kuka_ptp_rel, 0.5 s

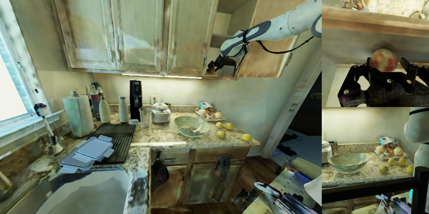R joints 9 15 -26 -86 15 145 -10, 785 -179 546, 68 -14 -72, 20 98 0, 88. Camera 93 692 473, 86 -40 -33, -41 -91 5

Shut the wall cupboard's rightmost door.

PTP_REL {A1 4.48, A2 -14.38, A3 -0.33, A4 -14.58, A5 -12.44, A6 2.03, A7 8.23}
